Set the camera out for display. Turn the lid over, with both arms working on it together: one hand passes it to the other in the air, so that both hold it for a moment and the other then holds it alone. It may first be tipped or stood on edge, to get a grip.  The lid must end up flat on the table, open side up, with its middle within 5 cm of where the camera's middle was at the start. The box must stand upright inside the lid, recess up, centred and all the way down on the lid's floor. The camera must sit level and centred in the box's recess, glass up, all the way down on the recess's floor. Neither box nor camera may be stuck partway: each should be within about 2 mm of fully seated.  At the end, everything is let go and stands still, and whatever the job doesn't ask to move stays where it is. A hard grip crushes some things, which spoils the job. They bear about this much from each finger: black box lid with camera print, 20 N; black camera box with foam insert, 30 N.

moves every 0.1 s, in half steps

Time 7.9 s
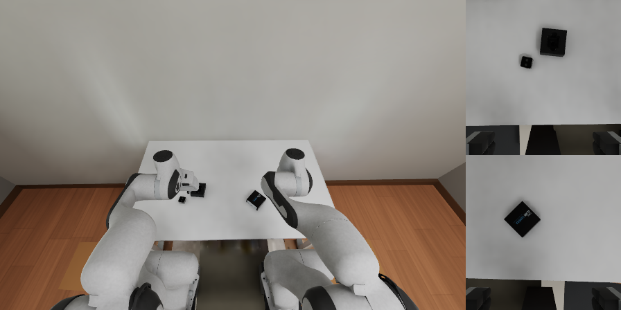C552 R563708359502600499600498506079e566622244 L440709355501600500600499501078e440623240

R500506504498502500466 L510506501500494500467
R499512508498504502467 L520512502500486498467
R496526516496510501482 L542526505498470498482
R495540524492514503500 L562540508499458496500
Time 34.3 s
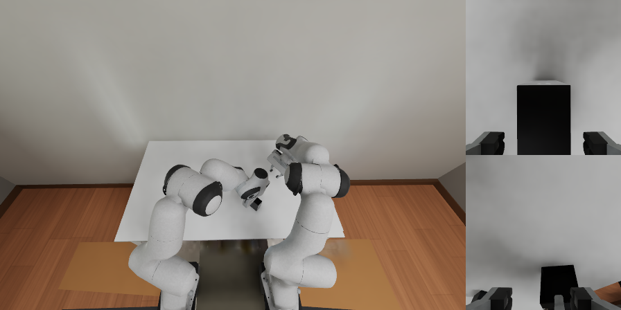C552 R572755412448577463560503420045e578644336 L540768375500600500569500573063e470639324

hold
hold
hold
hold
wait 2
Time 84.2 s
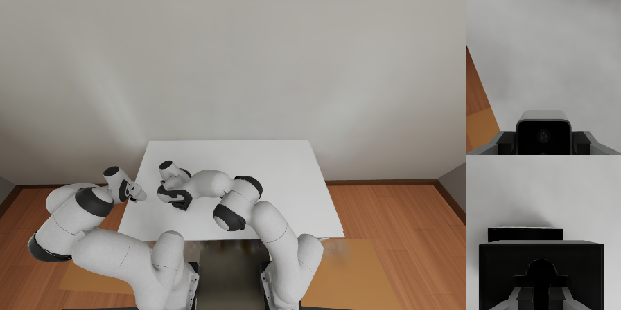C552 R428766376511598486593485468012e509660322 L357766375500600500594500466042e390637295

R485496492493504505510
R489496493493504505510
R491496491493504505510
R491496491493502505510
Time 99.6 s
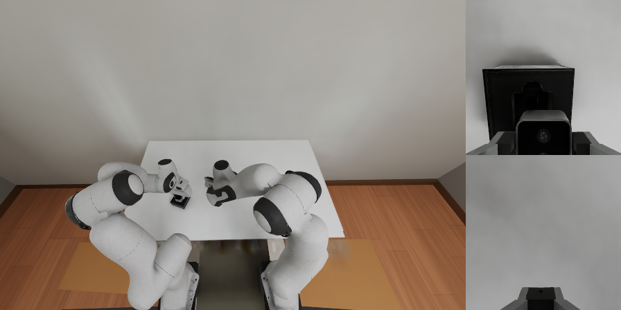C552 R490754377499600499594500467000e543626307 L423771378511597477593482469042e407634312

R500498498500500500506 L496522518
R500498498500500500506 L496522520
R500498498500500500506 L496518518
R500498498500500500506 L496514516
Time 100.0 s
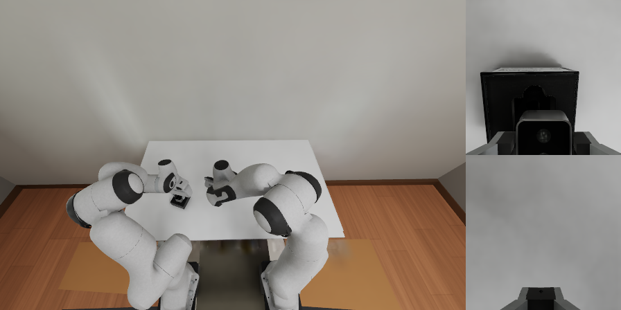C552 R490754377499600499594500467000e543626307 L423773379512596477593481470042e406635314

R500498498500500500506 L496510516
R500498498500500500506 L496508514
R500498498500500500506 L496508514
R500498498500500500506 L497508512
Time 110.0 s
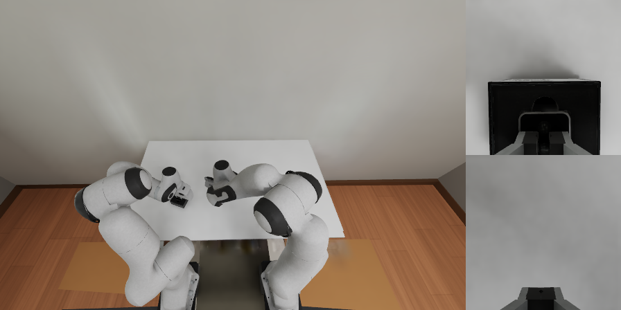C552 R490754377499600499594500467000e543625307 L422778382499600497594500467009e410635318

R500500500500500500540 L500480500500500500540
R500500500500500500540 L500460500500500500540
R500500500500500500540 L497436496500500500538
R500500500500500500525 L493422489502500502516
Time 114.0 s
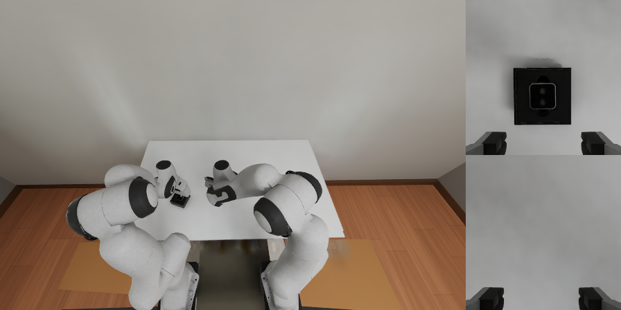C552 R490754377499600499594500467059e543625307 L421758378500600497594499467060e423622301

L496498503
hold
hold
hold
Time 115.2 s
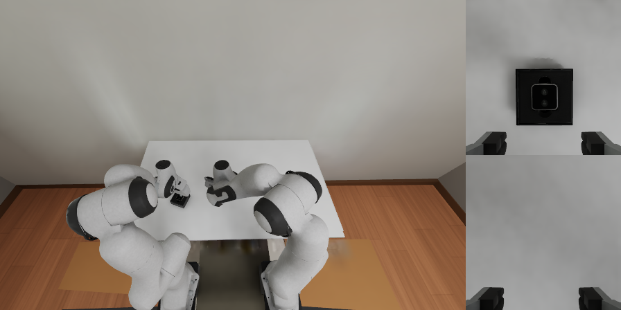C552 R490754377499600499594500467059e543625307 L420758379500600498595499467060e423622301

hold
hold
hold
hold
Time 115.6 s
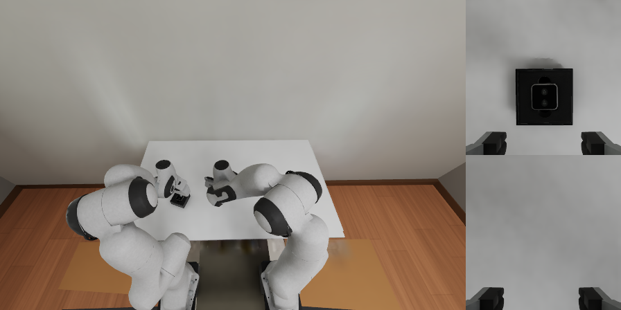C552 R490754377499600499594500467059e543625307 L420758379500600498595499467060e423622301

done
